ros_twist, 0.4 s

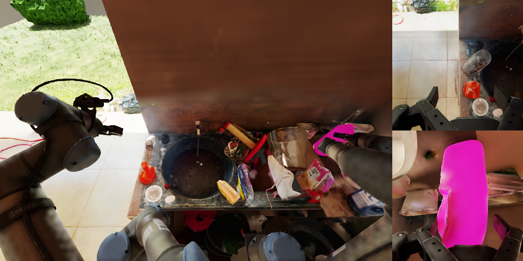R 521 -840 193, 70 -26 -67, 35 94 0, 88. L 371 356 420, 48 2 -87, 0 -100 -2, 88. Camera -42 -2 911, 66 1 -75, 0 -100 -1

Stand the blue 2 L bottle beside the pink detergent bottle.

right_twist: {linear: {x: -0.093, y: 0.025, z: 0.105}, angular: {x: -0.04, y: 0.07, z: 0.13}}
right_gripper: {position: 0.088}
left_twist: {linear: {x: 0.000, y: 0.000, z: 0.000}, angular: {x: 0.00, y: 0.00, z: 0.00}}
left_gripper: {position: 0.088}
